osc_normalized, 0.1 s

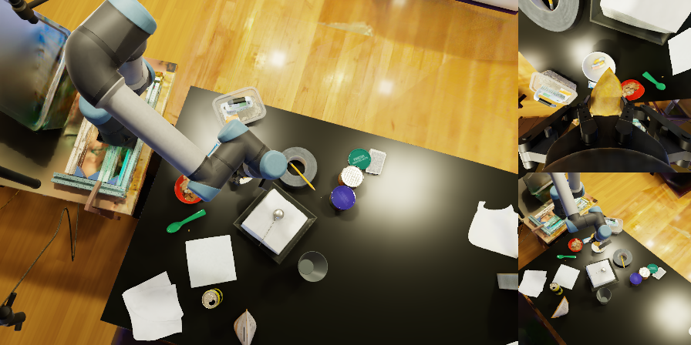R 468 -73 207, -45 15 -88, -25 -97 -4, 55. Camera 616 -389 1405, -5 25 -97, 97 22 0

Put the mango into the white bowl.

[-0.011, 0.033, 0.010, -0.003, 0.010, -0.004, 0.05]
